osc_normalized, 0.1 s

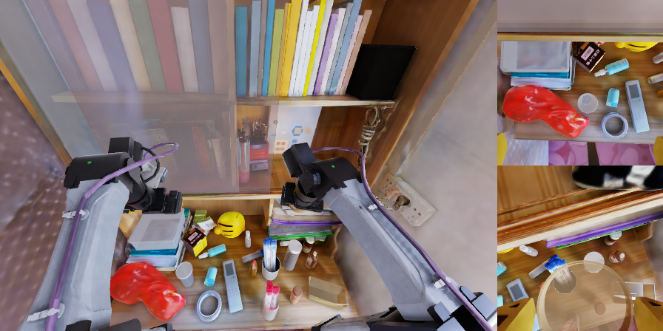R 297 -170 467, 53 -18 -83, -27 -96 3, 61. L 276 257 475, 47 2 -88, 0 -100 -2, 93. Camera -83 21 872, 82 -5 -57, -4 -100 3

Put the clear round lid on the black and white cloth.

[0.065, -0.049, 0.065, 0.005, -0.042, 0.054, -0.10, 0.000, 0.000, 0.000, 0.000, 0.000, 0.000, -1.00]
